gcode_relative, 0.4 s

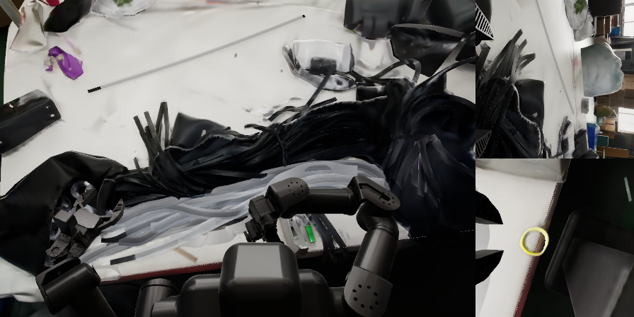R 217 -41 148, -14 -1 -99, -38 92 4, 30. L 370 437 258, 88 -38 -27, -40 -92 1, 94. Camera 43 50 1207, 42 -3 -91, -4 -100 1

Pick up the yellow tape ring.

T1 G91 G1 X-15.9 Y17.4 Z-20.7 A0.2 B-1.7 C15.7 S29.4
